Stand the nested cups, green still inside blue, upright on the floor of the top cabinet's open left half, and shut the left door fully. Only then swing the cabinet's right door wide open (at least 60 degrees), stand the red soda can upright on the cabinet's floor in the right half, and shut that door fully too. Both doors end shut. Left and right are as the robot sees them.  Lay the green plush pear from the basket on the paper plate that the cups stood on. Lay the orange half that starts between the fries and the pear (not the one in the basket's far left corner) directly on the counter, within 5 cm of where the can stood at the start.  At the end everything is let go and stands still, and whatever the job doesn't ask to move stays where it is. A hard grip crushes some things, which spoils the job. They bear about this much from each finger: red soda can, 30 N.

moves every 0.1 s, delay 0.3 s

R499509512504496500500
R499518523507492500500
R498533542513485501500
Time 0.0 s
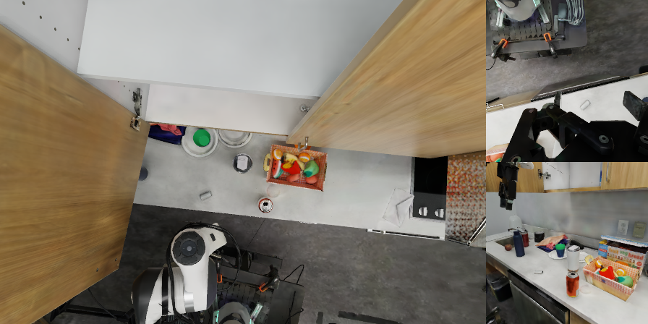C585 R463736204488597478405495531088e485664101

R497545554517480500500
R497554564519477500500
R497558567520475500500
R497558570521476499500
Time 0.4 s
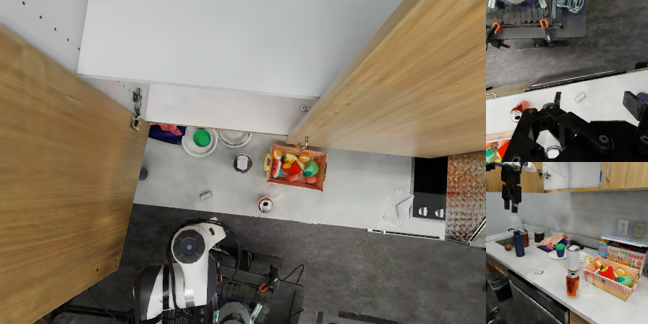C585 R462742215488599488403491521088e485664105

R497557571522477499500
R496556571522480499500
R495556571522482499500
R495556572522486499500
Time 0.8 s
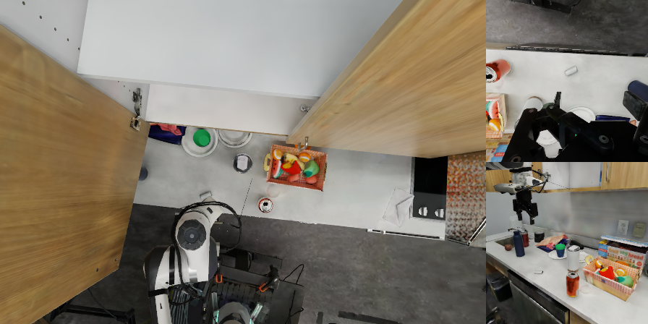C585 R460759235488599508401488496088e486664116

R495557572522489499500
R494557573522493499500
R493558574522496499500
R492557576522499499500
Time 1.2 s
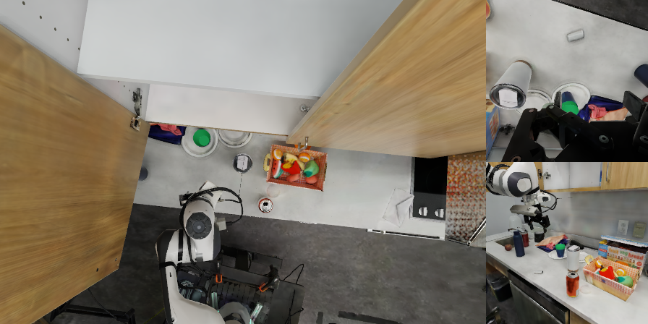C585 R459776257485595529402491480088e487668132

R492557580522502500500
R493554580521504501500
R493552578520504501500
R493543567517504501500
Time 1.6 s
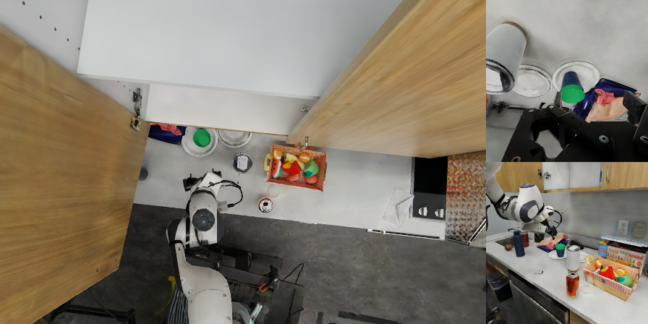C585 R458792276485586550403497477088e487677152

R494533558514503500500
R495519541509502500500
R497507528506502500500
R499498519504501500500
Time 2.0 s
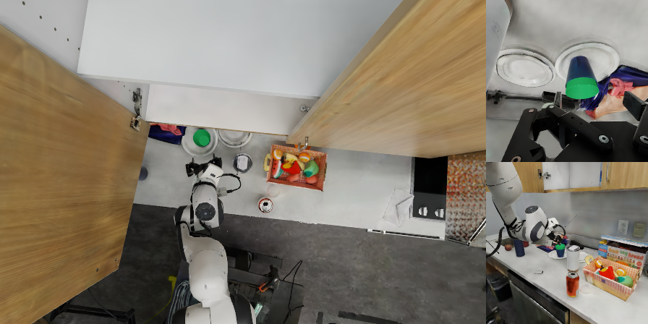C585 R456807292486576564402499480088e482691169

R500494513
R500495509
R501497507
R501499505
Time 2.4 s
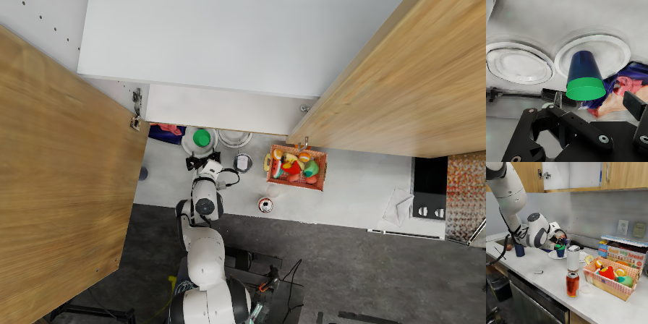C585 R455810297486573567402500480088e480697174

R500500504
R499501502
hold
hold
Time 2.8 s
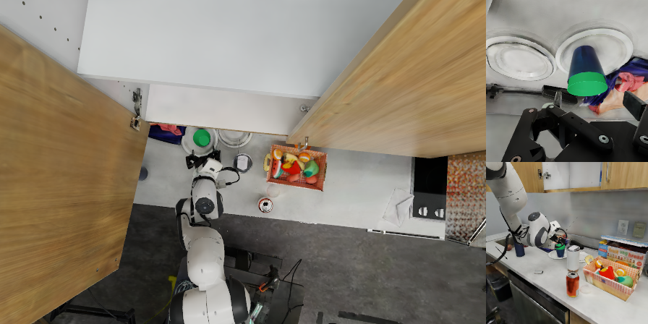C585 R456808299487572568402500481088e480698174

hold
hold
hold
hold
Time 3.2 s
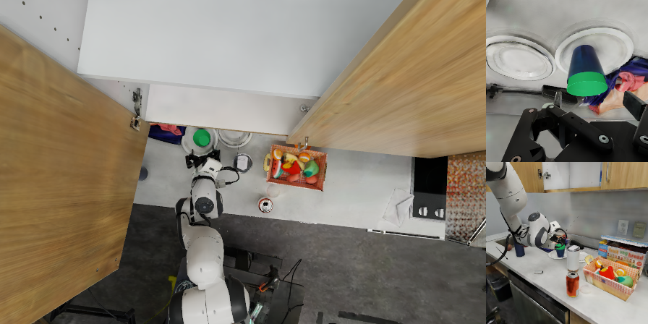C585 R455809299487572568402500481088e479699175

R498508507
R495516515
R493526525
R491534531
R491537534
R492536535
R494531531
R495525528
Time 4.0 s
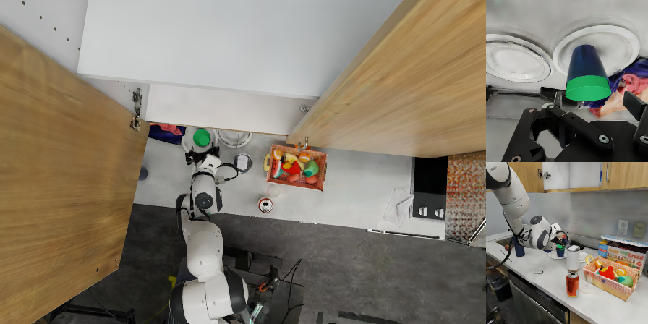C585 R453816305487572568402500481088e478706179

R497516520
R499509513
R500504508
R501502504
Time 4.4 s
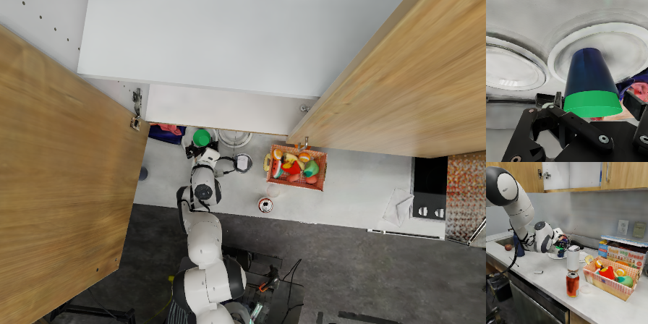C585 R451824312487571569402500481088e477716184

R501502503
R501502501
R501502501498500500460
R501502500499500500460
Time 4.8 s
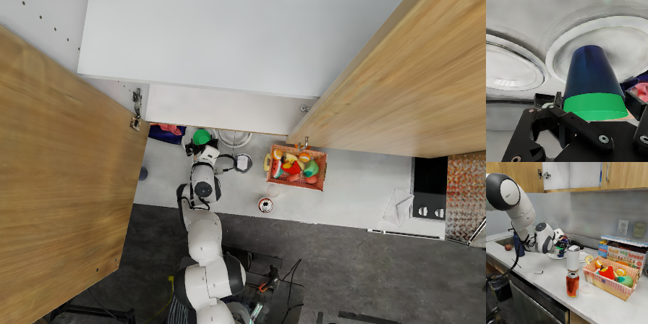C585 R451824314487571569402500480088e476718185

R501502500499500500460
R501502500499500501460
R501502499499500500460
R501502499500500500460
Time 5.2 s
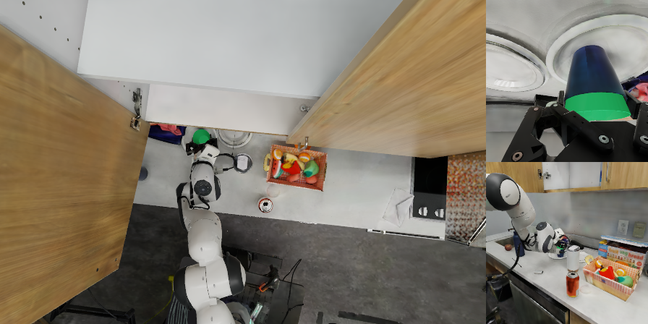C585 R451824315487572568402500481081e476718185

R501502499
hold
hold
hold
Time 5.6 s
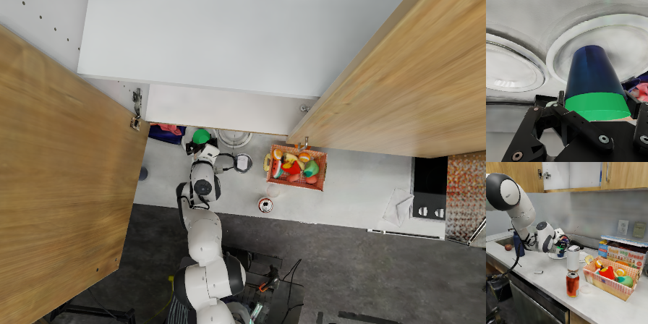C585 R451825315487572568402500481081e476719185

hold
hold
hold
hold
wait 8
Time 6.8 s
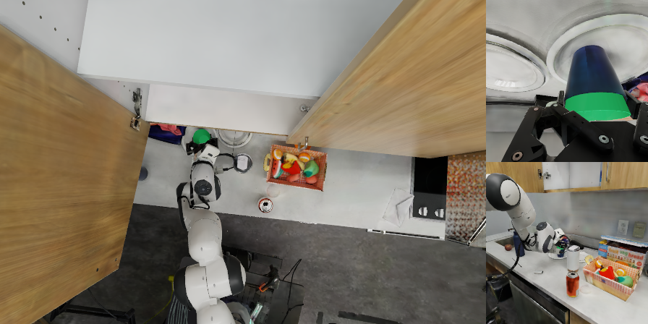C585 R452824315487572568402500481081e477717184

hold
R500486497
R499471495
R500450489
R500429483
R501410471
R502400459
R504398448497500500490
R505399440496500500490
R505400437496500500490
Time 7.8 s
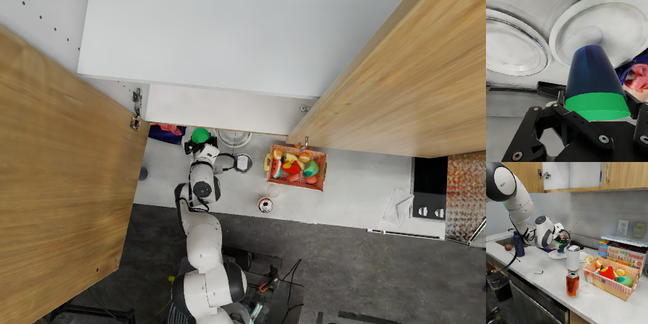C585 R452808313487570570402500481081e478706179

R505401437497500500490
R506401440
R507401444
R509400450
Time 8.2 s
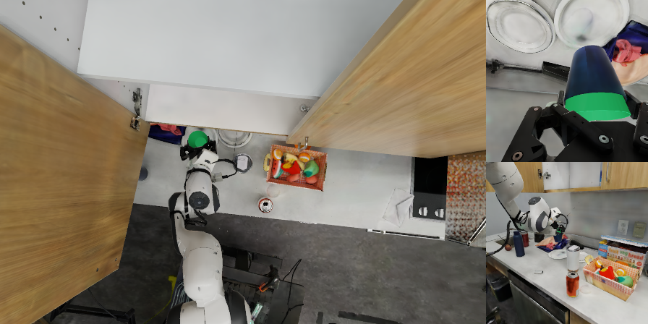C585 R454782303487571569402500481081e481687164

R510399455498501500490
R512399461498502500490
R514399466
R516399472499503500490
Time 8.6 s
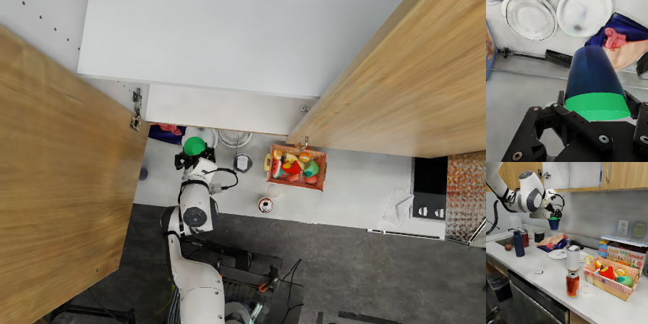C585 R455755293486572568402500481081e484673146

R516398478500504500490
R516397484500504500490
R516397487500504500490
R517397489500504500490
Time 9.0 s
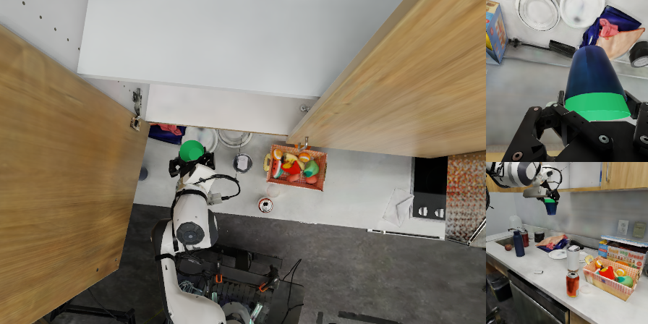C585 R459728286487573568402500482081e487667131

R517397491501504500490
R517403504501505500490
R516410517501505500490
R512439541500504500490
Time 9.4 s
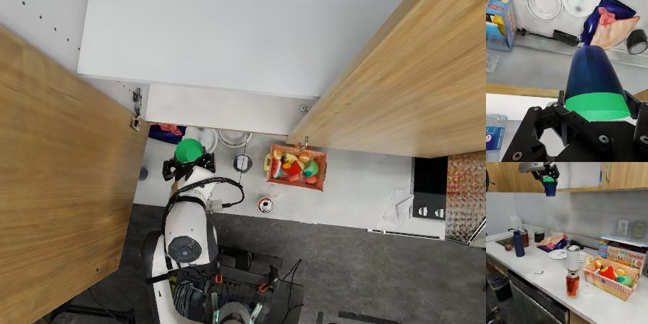C585 R462701283488573568401499483081e489665124

R508466562500504500490
R504492578500503500490
R502505586
R500509583
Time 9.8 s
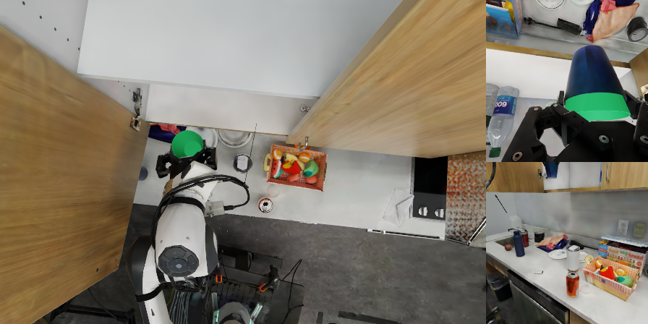C585 R466682288490573568401499486081e488667131

R499507576
R499507556
R499508538
R499506520
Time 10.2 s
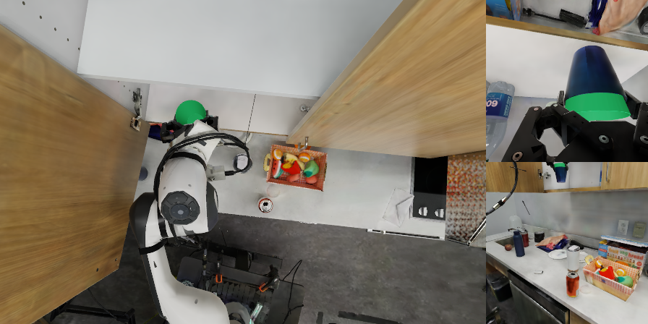C585 R466690311491574567401499487081e486676151

R499501508
R499499501
R499502499
R499502498
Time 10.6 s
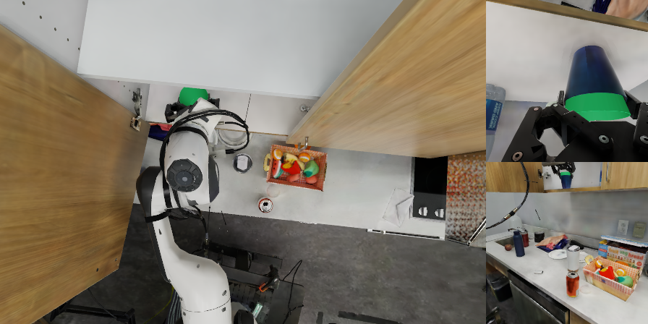C585 R466697321491573568401499488081e485684163

R499502497
R499502496
R499502496
R499501496
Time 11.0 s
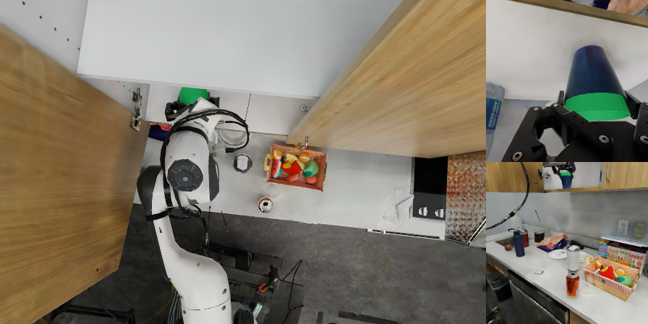C585 R465697322491572569401499488081e485684163

R499501495
R499501495
R499501495
R499501495
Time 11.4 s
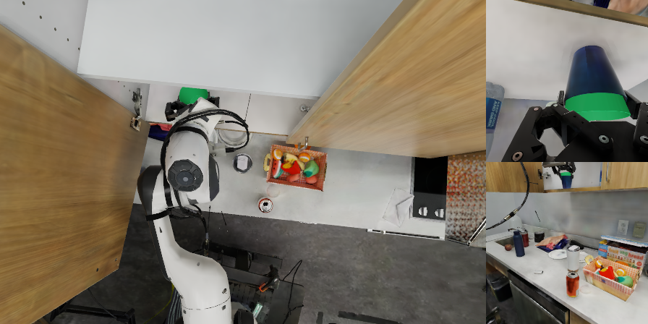C585 R465697322491572569401499488081e485684163

R499501495
R499501495
R499502495
R499502496
R499502496
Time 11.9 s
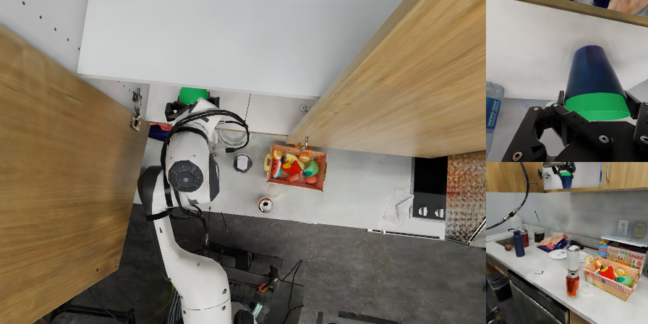C585 R465697322491572569401500488081e485684162

R499502496499500500514
R499502496499500500508
R499502496499500500508
R500499496
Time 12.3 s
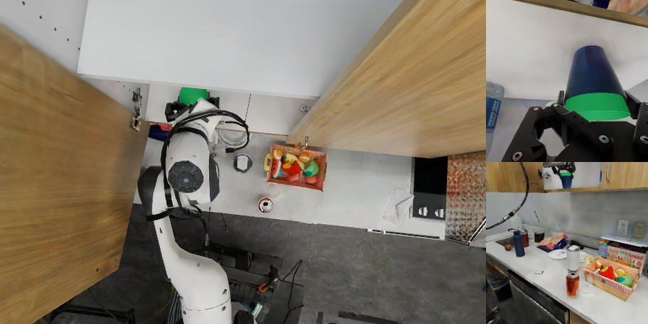C585 R465697322491571569401499488081e485684162

R500489498
R500484498
R500486499
R501491500
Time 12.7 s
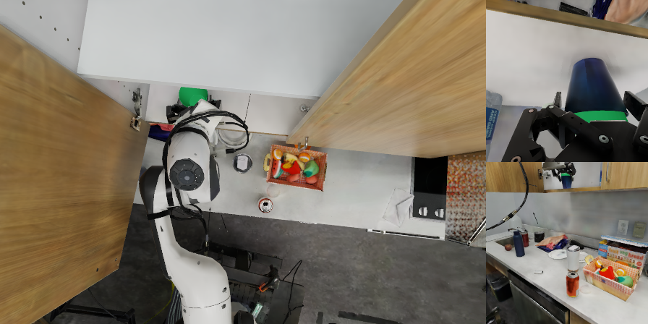C585 R465701321491573567401499487089e485683162

R501497501
R501501502
R501502502
R502491492
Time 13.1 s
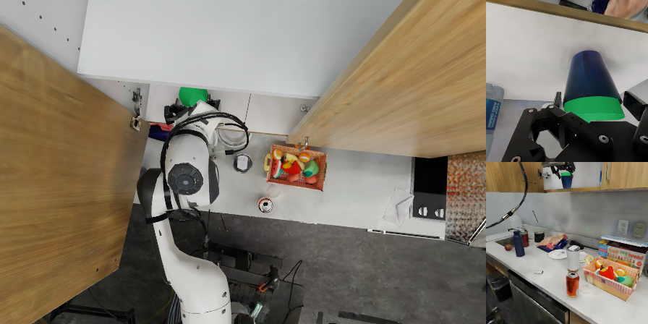C585 R465697320491572569401499487089e485682161

R502480481
R503466466
R504455452
R502456436
R499462425500499500500
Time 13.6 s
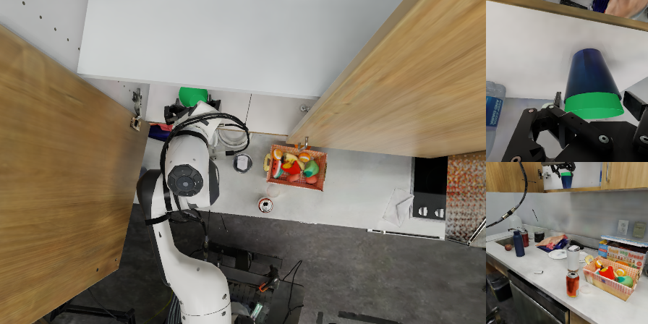C585 R466693318491571569401499487089e485680157

R492477413502497500500
R487490405503496500500
R482500400504496500500
R478506397505495500500
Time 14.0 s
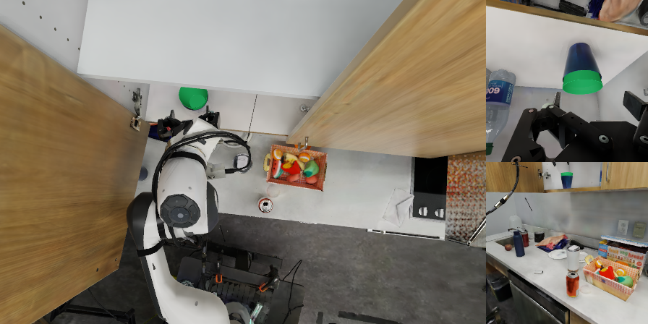C585 R466678302490571570401499486089e487672143

R477508395506495500500
R477508395507496500500
R477506396507497500500
R476505398508498501500
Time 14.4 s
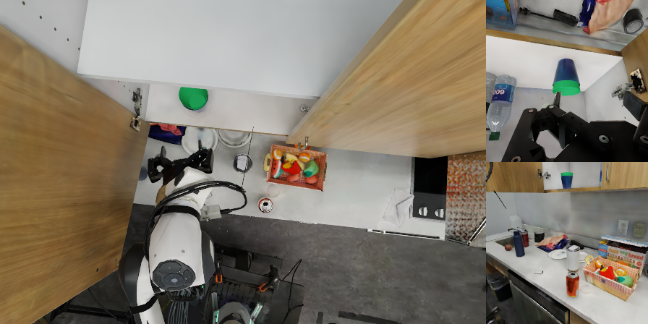C585 R461675277486568572402499482089e490665117

R475503400508500501500
R475503401508501501500
R475502403508502501500
R475501405508503501500
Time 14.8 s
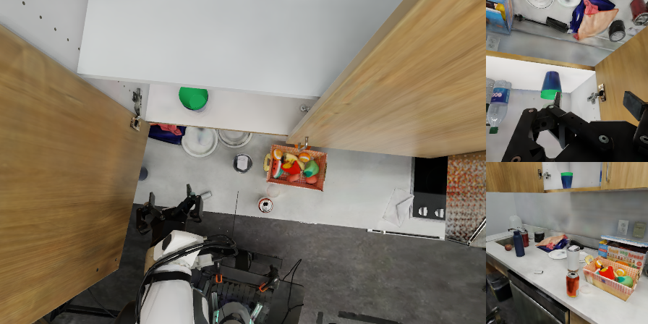C585 R454675249482564575403499477089e494667090

R475500406507504501500
R476501406507505501500
R476500406507506501500
R476500407507506501500
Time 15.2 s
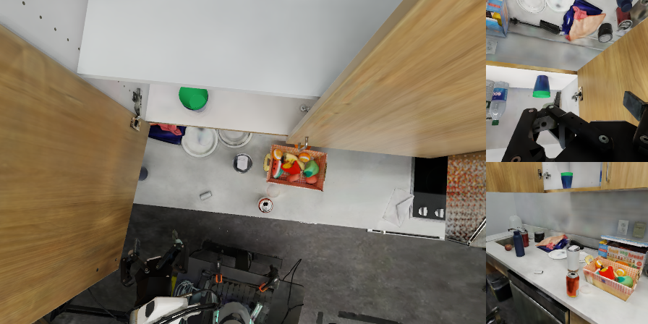C585 R446673222481559578403499477089e497677066

R473500411507506500500
R469500417507507500500
R457501440506508500500
R445501462506509501500
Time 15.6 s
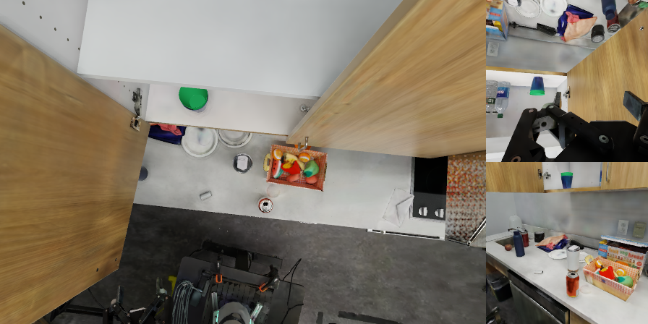C585 R439672195482555582402499479089e499691049

R438502493505509500500
R436500517504510500500
R443496529503509500500
R448493534503507500500
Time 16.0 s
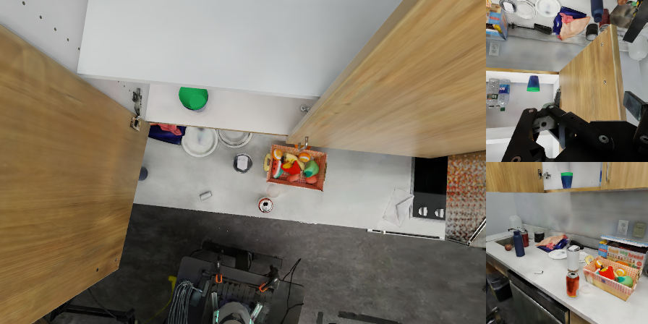C585 R425672177485550585401499483089e496701041

R462492528502505501500
R473492519501503501500
R482493511
R485494506
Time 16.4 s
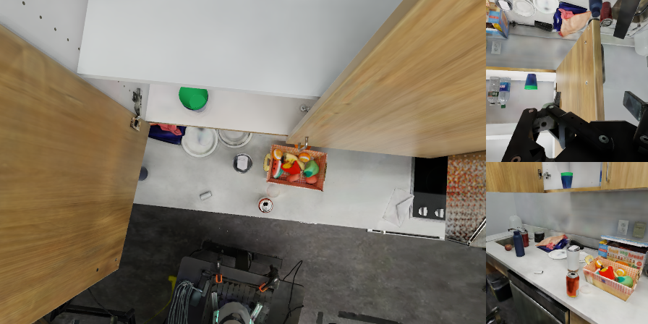C585 R413673182492548587400501490089e486699042

R487495505
R488496505
R490497506
R494498506
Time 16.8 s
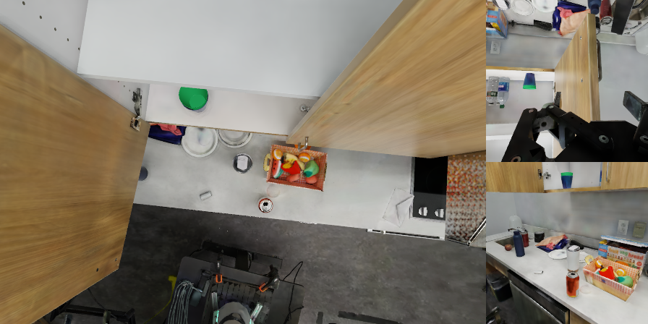C585 R410672184492548587400500491089e482696044

R497498505
R499498503
hold
hold
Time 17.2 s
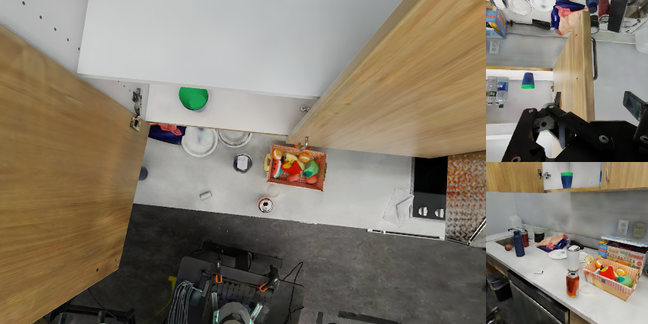C585 R408672185493548587400500492089e481696045

R501500498
R502500499
R502501499
R502501499
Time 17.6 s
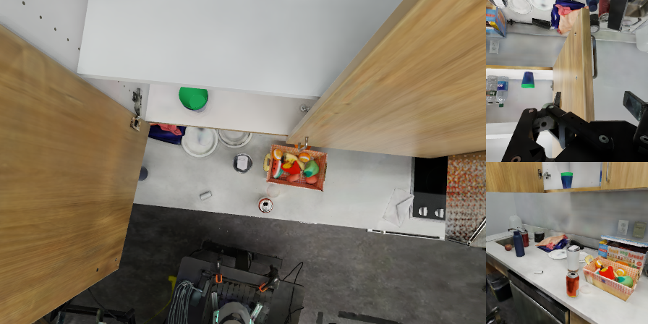C585 R407671185493548588400500492089e480695046

R502501499
R502501499
R502501498
R501501498
R504503511
R508504523
R512507539
R515508551
R519508551
R521507546
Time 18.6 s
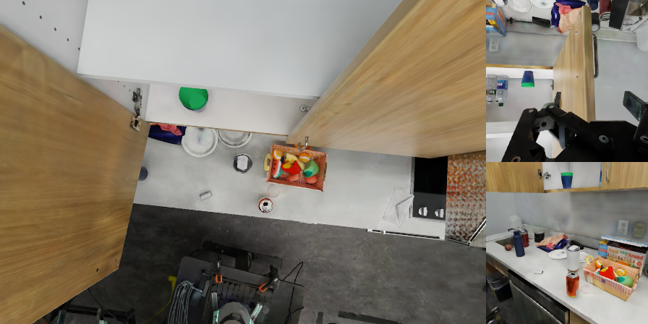C585 R408672188493547588400500492089e479694047

R523504528
R524501513
R531500502500499498500
R540500496501500498500
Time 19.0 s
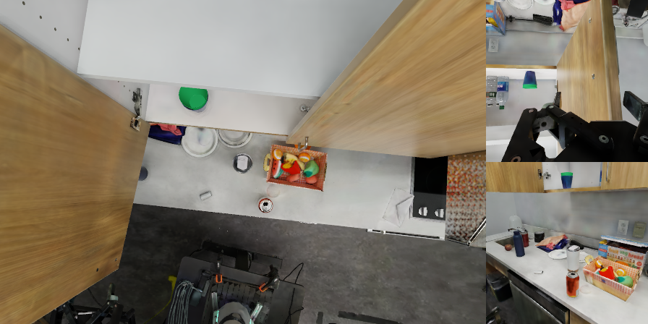C585 R414674202493547588400498493089e478690051

R554501493501502498500
R566501491501503498500
R581502493501504498500
R592503495500505498500
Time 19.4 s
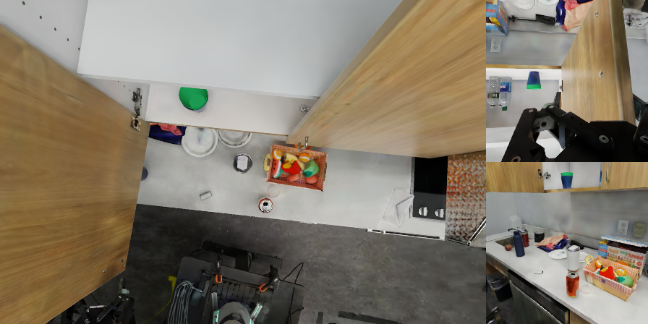C585 R422674203493548588400498494089e481690050

R599504500500505498500
R602505505500506498500
R600506512499506498500
R598505519500505498500
